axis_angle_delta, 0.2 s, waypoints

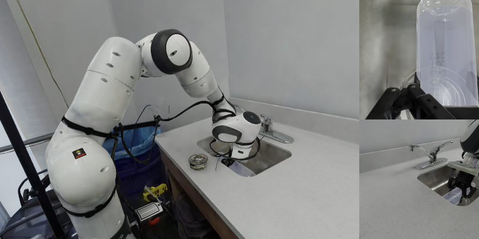R 573 157 -123, 3 45 -89, 100 -6 0, 65. Camera 69 -427 430, 40 86 -32, 87 -47 -17

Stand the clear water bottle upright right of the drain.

position: -0.2 0.0 2.1; rotation: -0.96 0.23 -0.14 0.3; gripper: 2.5
